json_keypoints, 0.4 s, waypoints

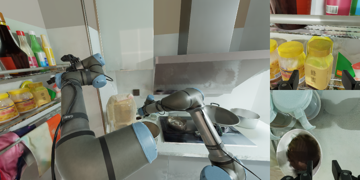R 710 52 90, 31 28 -91, -17 -92 -34, 36. L 180 548 658, -16 93 -33, 98 17 0, 71. Camera -337 1 757, 95 12 -30, 11 -99 -6
{"right": {"points": [673.2, 18.4, 199.2, 714.8, 77.7, 99.6, 705.3, 26.2, 80.6]}, "left": {"points": [199.4, 436.2, 698.1, 224.7, 555.6, 658.2, 134.8, 539.6, 658.1]}}

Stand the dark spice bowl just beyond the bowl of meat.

{"right": {"points": [692.1, 31.6, 149.4, 734.0, 91.1, 50.1, 725.4, 40.2, 31.2]}, "left": {"points": [199.4, 436.2, 698.1, 225.1, 555.6, 658.2, 134.4, 539.6, 658.1]}}
